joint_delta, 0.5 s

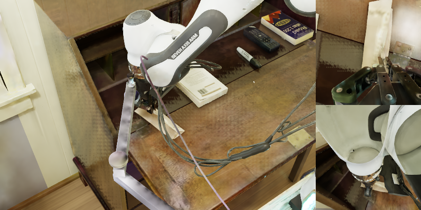R joints 16 22 11 -121 -14 140 20, 504 247 50, 0 -9 -100, -31 95 -8, 9. Camera -197 674 906, 59 -38 -72, -55 -84 0

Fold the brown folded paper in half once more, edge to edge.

R522538484525468521537491
